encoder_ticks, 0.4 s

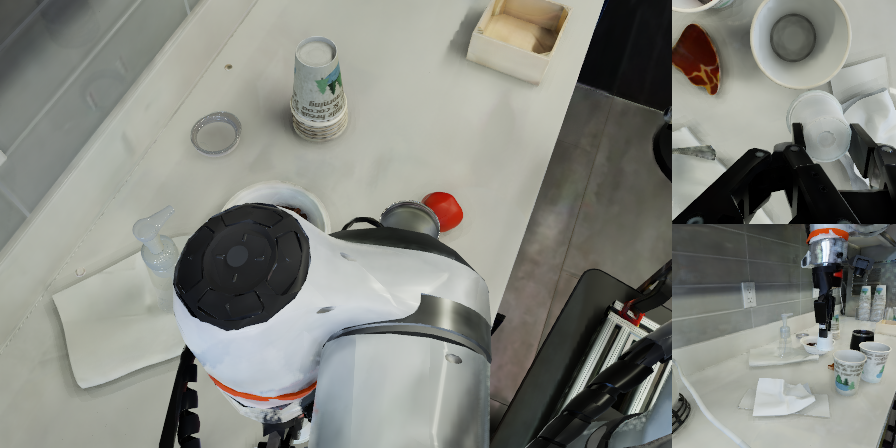R joints 30 -24 -2 -151 1 127 1, 342 188 180, -2 1 -100, -43 90 1, 37. Camera 242 255 789, 27 -38 -88, -81 -58 0
2387,1780,2030,333,2056,3490,2063,37

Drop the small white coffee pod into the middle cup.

2376,1659,2029,256,2041,3454,2067,20
